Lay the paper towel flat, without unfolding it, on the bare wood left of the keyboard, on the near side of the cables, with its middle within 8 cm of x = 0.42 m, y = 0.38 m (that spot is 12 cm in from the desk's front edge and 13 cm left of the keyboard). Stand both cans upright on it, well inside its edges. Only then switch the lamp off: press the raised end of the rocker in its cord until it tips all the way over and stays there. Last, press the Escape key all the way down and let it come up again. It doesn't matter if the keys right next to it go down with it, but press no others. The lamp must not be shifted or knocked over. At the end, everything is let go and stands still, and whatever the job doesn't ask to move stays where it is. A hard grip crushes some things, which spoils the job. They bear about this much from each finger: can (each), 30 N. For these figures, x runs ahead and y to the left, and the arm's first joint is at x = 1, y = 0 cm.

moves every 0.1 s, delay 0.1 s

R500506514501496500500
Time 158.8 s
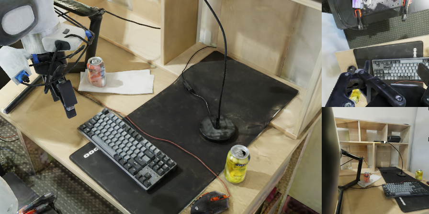C543 R446662422511598486445517582089e373587331

R500512528502492500500
R499515533502491501500
R499519540502489502500
R499521544503488502500
R499520548503487502500
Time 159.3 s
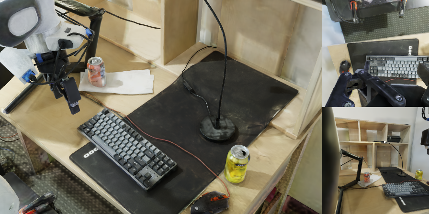C543 R446667431513599489439516578089e377584334

R498519550503487502500
R498518552503486503500
R498517552503486503500
R498518553503486503500
R498518554504486503500
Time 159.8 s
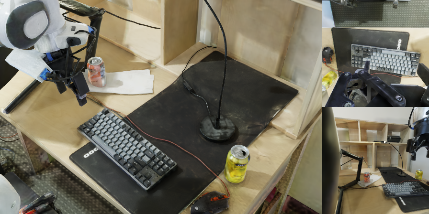C543 R446675446514599495427513567089e386577345

R498518553504486503500
R499518553503486503500
R499519553503486503500
R500518553503486503500
R500519554503486502500
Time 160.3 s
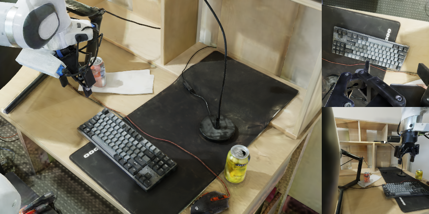C543 R445682463512599502417509555089e396573358

R501519554503485501500
R502519553503485501500
R503519553503485501500
R503519554503485501500
R503519553503486500500
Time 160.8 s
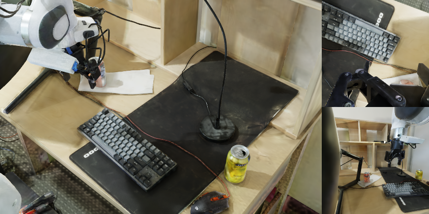C543 R444689479508599507409505541089e406572372

R503520554503486500500
R503520555504485500500
R503519554504485500500
R503519554504485500500
R503519555504485500500
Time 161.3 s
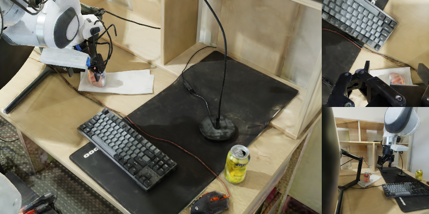C543 R444697495506599512403503526089e415575386

R502519555504486500500
R502518556504486501500
R502517557504486501500
R503516557504486500500
R504514558504485500500
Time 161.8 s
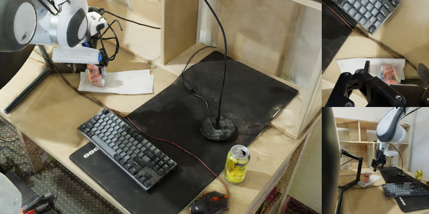C543 R443704512502599517401501510089e424581400

R503513559504485500500
R503511559504486500500
R503509558504486500500
R503507554504487500500
R503506548503488500500
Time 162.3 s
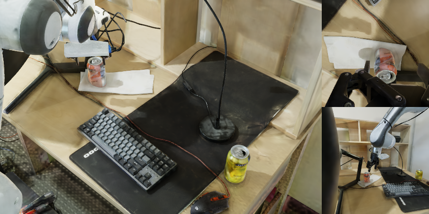C543 R443708530498598522400500494089e431590411

R503504541502490500500
R504502530501492500500
R503501525500493499500
R504499521500493499500
R503499519499494499500
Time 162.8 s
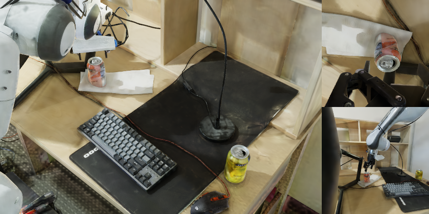C543 R443710542495597525401499484089e434598418

R503499517499495499500
R503499515499495499500
R503499514500495499500
R503499514500495499500
R503499512499496499500
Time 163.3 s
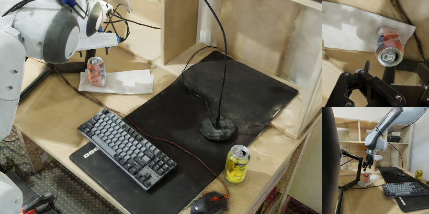C543 R443711546494596526402499480089e436601421

R503499509499497499500
R503498506499497499500
R503498504499498499500
R503498503499498498500
R503497502
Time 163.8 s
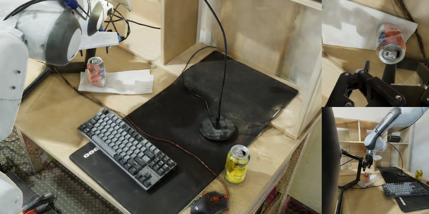C543 R443711548493596526402499479089e436603422

R503498502
R502499502
hold
hold
hold
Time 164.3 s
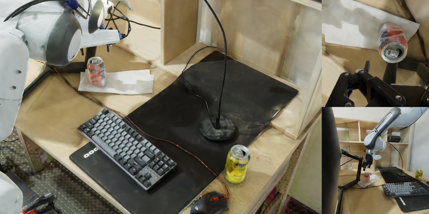C543 R444710549494597525403500477089e436604423

hold
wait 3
R499509498
R498517498
R498523498
R499520499
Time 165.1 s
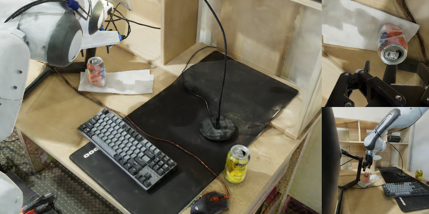C543 R444713549494597524403500477089e436605423

R500518500
R501515502
R501513502
R501512502
R502512502
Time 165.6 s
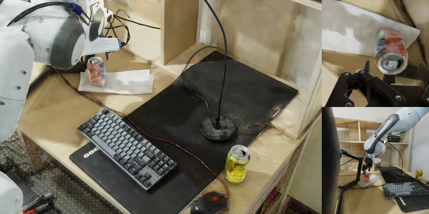C543 R442719548493597523403499476089e437607425

R502511501
R503511501
R503509501
R503507501
R503504501
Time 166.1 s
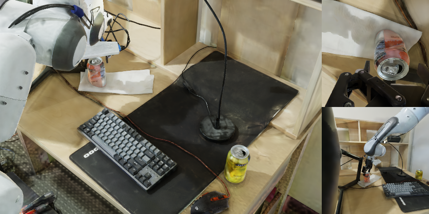C543 R442722548493597523403498476089e438609426

R503502501502502499500
R503501501502502499500
R503501501502502499500
R503501501
hold
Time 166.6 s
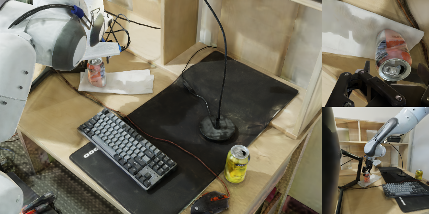C543 R443723548493597524403499476089e437609426

R499501498
R499500498
R499500498
R500499498
R500498498
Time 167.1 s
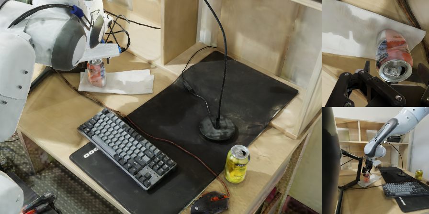C543 R443724549494597525403500477089e437609426

R500498499
R500498499
R500498499
R500498499
R500498499
R500498499
R500498499
R500499498
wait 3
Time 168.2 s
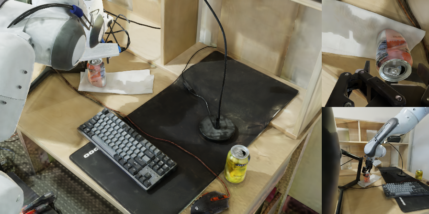C543 R443723548494597525403500477089e437609426

hold
hold
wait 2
R500500500500500500475
R500500500500500500475
R500500500500500500477
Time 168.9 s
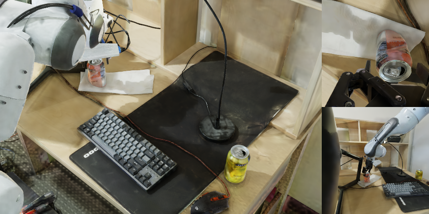C543 R443723548494597525403500477081e437609426

R500500500500500500488
hold
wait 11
R500489500
R500478500
R504470496
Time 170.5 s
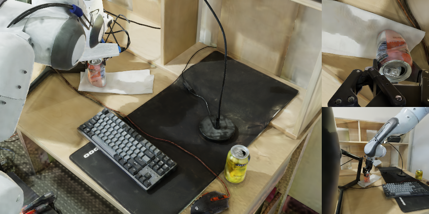C543 R443722548494597525403500477064e437608426

R508465491
R507474489
R504484489
R499494492498498502500
R495499494498497502500
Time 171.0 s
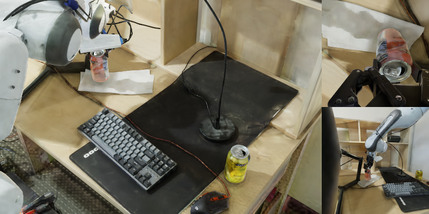C543 R446713547496596526402502479064e436603423

R494501496499497502500
R495500497499497502500
R497499498499497502500
hold
hold
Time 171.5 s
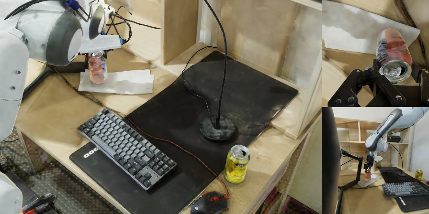C543 R445713546494597525403500477064e437603422

R500499502
R500499503
R500500503
R500500503
R501500503
R501500503
R501500502
R500501502
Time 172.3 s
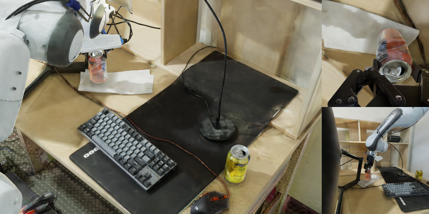C543 R445713546493597525403499476064e437603422

R500501502
R500502501
R500502501
R500502501
R500502501
R500502501
R500501502
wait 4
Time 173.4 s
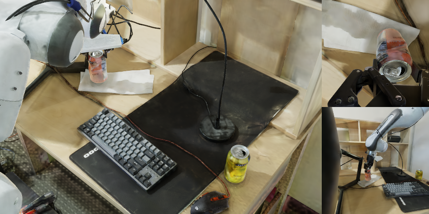C543 R445713546493597525403499477064e437603422

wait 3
R512500490
R524500480
R529500475
R535499467
R536497462
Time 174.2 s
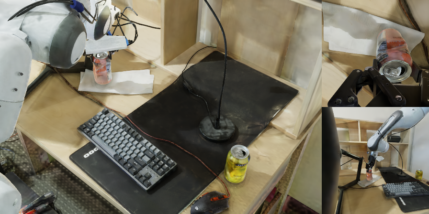C543 R451714544493597525403499477064e439603421

R534494460
R533492459
R531491459
R529492460
R529492459
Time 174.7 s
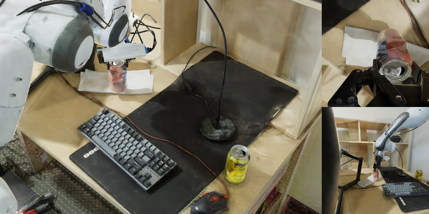C543 R466715533493597523403498477064e444600415

R530493459
R529493460
R530493461503500498500
R530493461503500498500
R529493462
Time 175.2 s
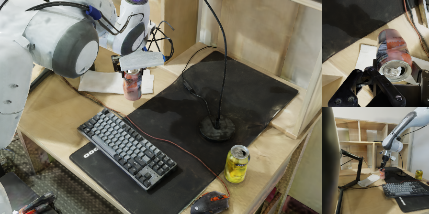C543 R480714521493597523403498477064e448597408

R529493461
R530493461
R529493462
R529497463
R526500465
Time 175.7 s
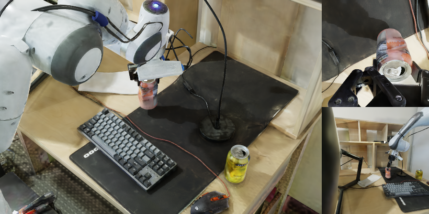C543 R494714510493597524403499477064e452595402

R521502469
R516501474
R507505482
R500508488
R496511493
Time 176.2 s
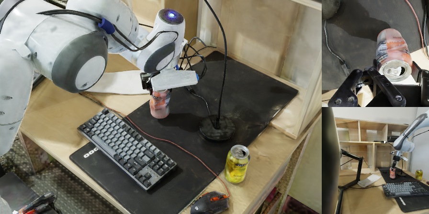C543 R503716501493597524403499477064e454595398

R496512496
R498512497
R499510498
R500510498
R500510497
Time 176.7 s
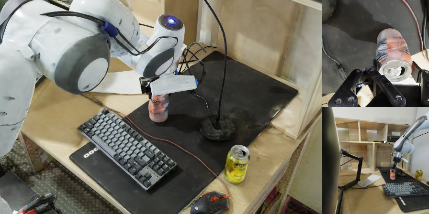C543 R502720500492597524403498477064e455596398

R500509497
R501507497
R501505497
R501503496
R502501496501500497500
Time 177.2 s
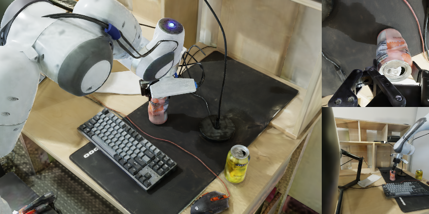C543 R502722500492597524403497477064e456597399

R502501496501500497500
R501501496
R501500495
R501499495
R500499495
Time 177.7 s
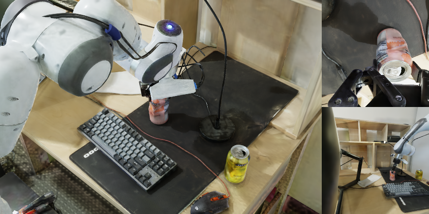C543 R503723501494596526403500477064e456597399

R499499495
R499498497
R498498498
R498498500
R498498501
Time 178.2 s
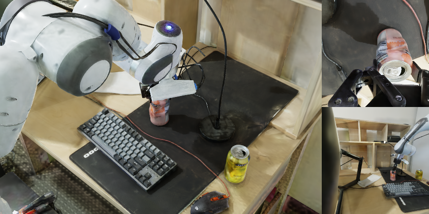C543 R503723499494597525403500477064e456596398

R499498502
R499498502
R499498502
R499499502
hold
hold
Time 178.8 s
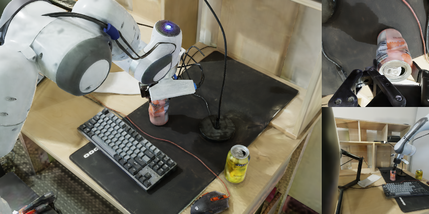C543 R502722499494597525403500477064e456596398

hold
hold
R501500500500500500525
R501500500500500500525
R501500500500500500522
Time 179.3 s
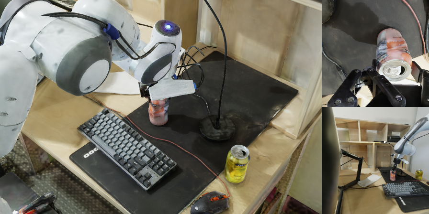C543 R502722499494597525403500477071e456596398

R501500500500500500513
hold
hold
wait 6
R500480501
R499460501500499500500
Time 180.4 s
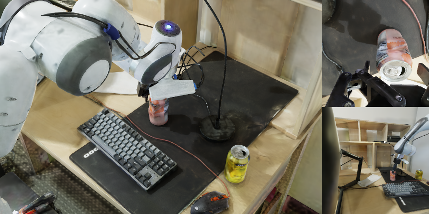C543 R503722499494597525403500477088e456596398

R494453506499493500460
R487453511498487499460
R481469517497480498460
R477486521497476497464
R477499524497473497474
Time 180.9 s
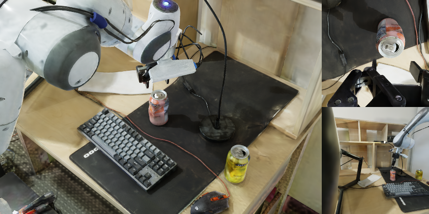C543 R500708503494597523406502466061e452592396

R478506527497472497483
R479509530497471497493
R480510532497471497500
R480511533497471498500
R480511533497471498500
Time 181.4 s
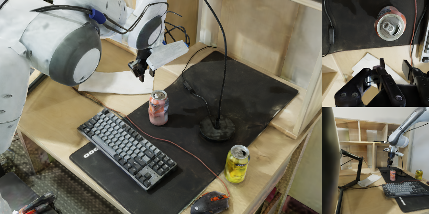C543 R491706510494599515422505437040e451594400

R480510534497471498500
R480510534497471498500
R480510534497471498500
R479511534497471498500
R479511534497471498500
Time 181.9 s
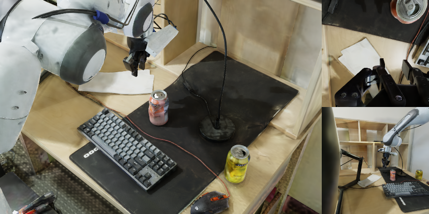C543 R484707519496600508448505415040e451599407

R479511534497471499500
R484511528497478500500
R485511526498480500500
R487511524498482500500
R486511523498482500500
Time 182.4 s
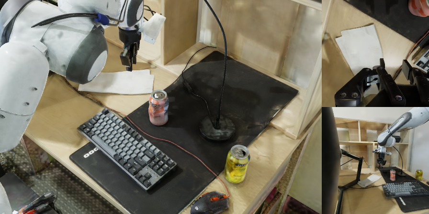C543 R478708527499600503474503404040e451604414

R487510520498485501500
R487510519499487501500
R489510517499488501500
R489510516499489501500
R489510515499489501500
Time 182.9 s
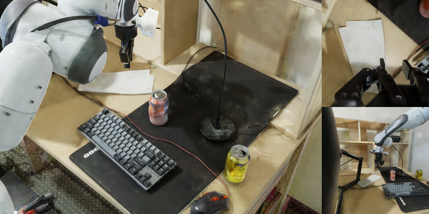C543 R475708531501600501488502401040e450608418

R488510515498489502500
R488510515498489502500
R489510513499492502500
R491510511500494502500
R493510509500495502500
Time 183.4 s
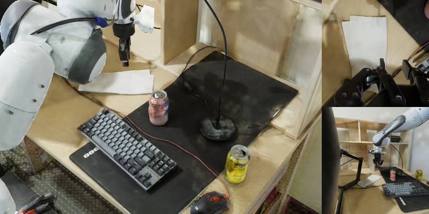C543 R474708534502600500496500400040e449610420

R494510508500496502500
R493510507500496502500
R493510507500496503500
R493509507500497502500
R495506505
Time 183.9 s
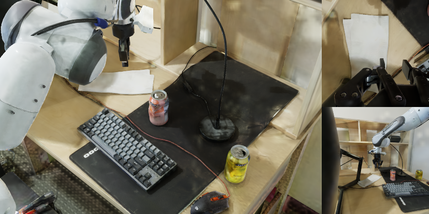C543 R473710535501600500499500400040e449611421

R497503503
hold
R500498499
R500497498
R500498498
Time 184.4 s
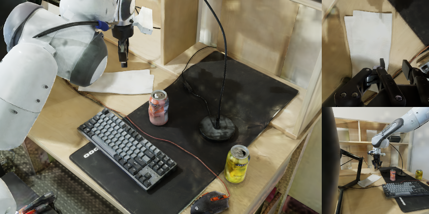C543 R472711536500600500500500400040e449613423

R499499498
R499499498
R499499498
R499499498
R499499498
R499499498
R500499498
R500499498
R500499498
R501499498
R501499498
R501499498
R500499498
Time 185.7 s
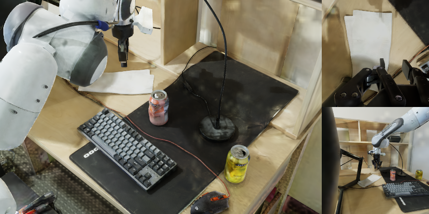C543 R472711536500600500500500400040e449613422

hold
hold
hold
hold
hold
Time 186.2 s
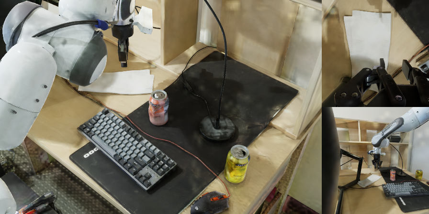C543 R472711536500600500500500400040e449613422

hold
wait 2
R501516501
R501531502
R501541503
R500550507
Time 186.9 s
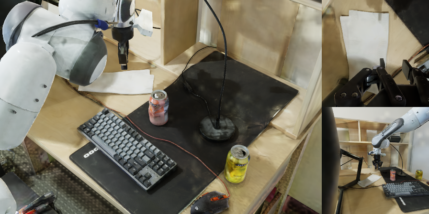C543 R472714534500600498500498400040e449613423

R500555510
R501556511
R501542511
R502538512
R503533512
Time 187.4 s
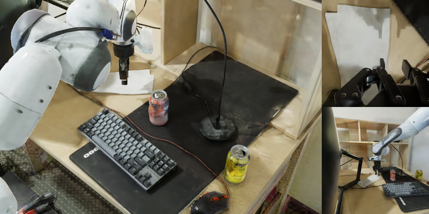C543 R471730533498600498500498400040e450619425

R504531513502500498500
R503528513
R504526514503500498500
R504524515503500498500
R505522515503500498500
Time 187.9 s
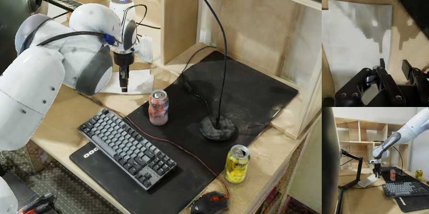C543 R471738532498600497500497400040e451623427

R505520515503501498500
R504519516503501498500
R504519516503501498500
R504519515503500498500
R504518515503500498500
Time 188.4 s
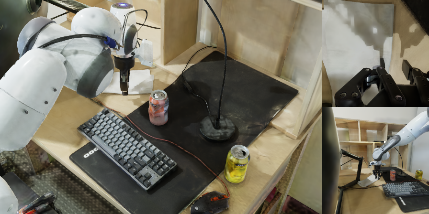C543 R471742532498600497500497400040e451625428

R504515515503500498500
R504512515503501498500
R504510515503501498500
R504509514503501498500
R503509512
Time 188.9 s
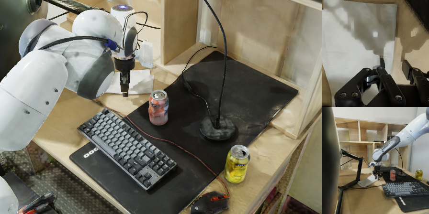C543 R471744533499600498501498400040e451627428

R501507509
R500504506
R500500503
R499498501
R498499499
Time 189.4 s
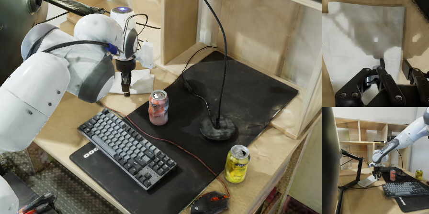C543 R473746536500600500499500400040e451630429

R498499498
R499499498
R499499497
R500499497
R500499497
R500499497
R500499497
R500499497
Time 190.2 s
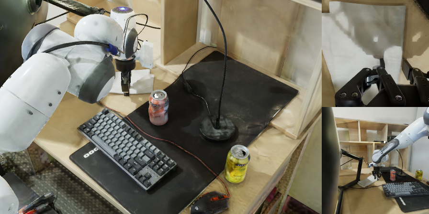C543 R472746537500600501499501400040e452631429

R499500497
R499500497
R499500497
R499499498
R500499498
R500499498
R500499498
R500502498499499500460
R500504499499499500460
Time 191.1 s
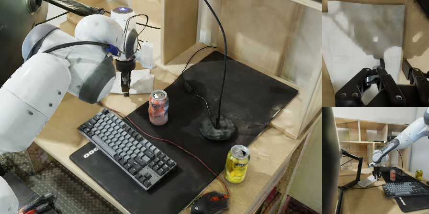C543 R472746536499600500499500400038e452631429

R500505499499499500463
R501505498499499500473
R501506499500500500482
R501506500500499500491
R501506500500500500491
